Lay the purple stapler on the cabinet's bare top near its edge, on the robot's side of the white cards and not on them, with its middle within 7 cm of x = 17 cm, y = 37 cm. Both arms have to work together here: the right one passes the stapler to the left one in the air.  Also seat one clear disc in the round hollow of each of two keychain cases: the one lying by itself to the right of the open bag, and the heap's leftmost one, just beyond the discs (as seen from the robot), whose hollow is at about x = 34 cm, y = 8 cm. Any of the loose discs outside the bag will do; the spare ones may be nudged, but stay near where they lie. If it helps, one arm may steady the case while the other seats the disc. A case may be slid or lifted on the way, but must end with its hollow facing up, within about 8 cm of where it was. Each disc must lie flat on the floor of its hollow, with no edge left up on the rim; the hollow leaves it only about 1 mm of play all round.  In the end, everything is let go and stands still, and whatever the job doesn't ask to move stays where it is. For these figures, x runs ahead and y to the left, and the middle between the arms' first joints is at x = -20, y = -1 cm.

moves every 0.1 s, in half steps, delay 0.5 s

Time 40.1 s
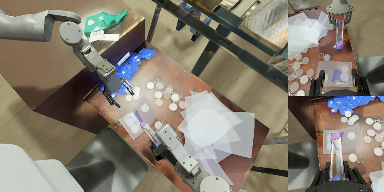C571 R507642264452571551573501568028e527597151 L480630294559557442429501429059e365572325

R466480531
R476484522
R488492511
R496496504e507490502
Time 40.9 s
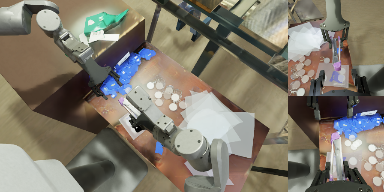C571 R492632280448571548569501573028e532601171 L474624297563550441431500427059e355570321

hold
L519518485
L537534469
L540540458
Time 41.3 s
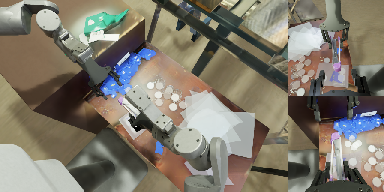C571 R491631281448571548569500573028e532600171 L474624297563550441431500427059e357570322

L537538460
L527528473
L516518482
L507510493501500501460
L503506497500500500460
L503504500500500500467
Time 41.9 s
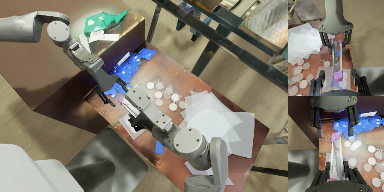C571 R491631281448571548568500573028e532600171 L481629291564549441432501427059e361572324

L500504500500500500486
L500504497501500501490
L499504499501500501490
L499502499500500500490
